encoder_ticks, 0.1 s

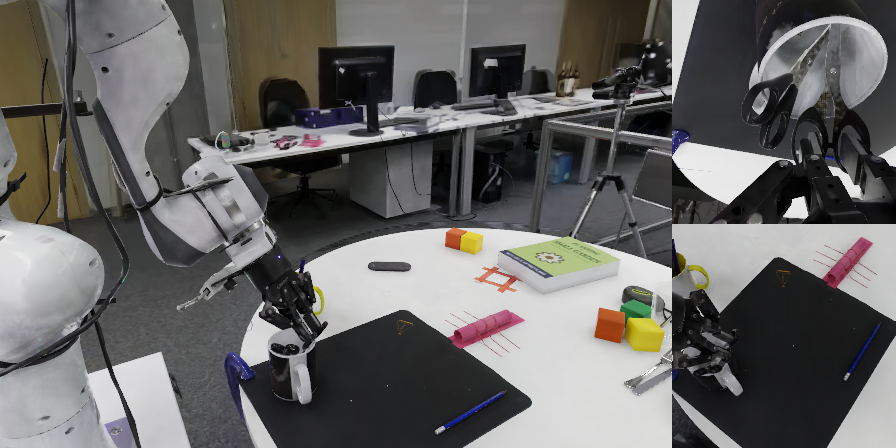R joints 39 -5 -24 -160 -77 150 145, 393 52 134, 37 -39 -84, 84 53 12, 22. Camera 123 -586 615, 42 82 -37, 88 -47 -3
2486,1994,1778,230,1168,3751,3701,22

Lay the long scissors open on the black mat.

2482,2007,1780,238,1167,3761,3702,21
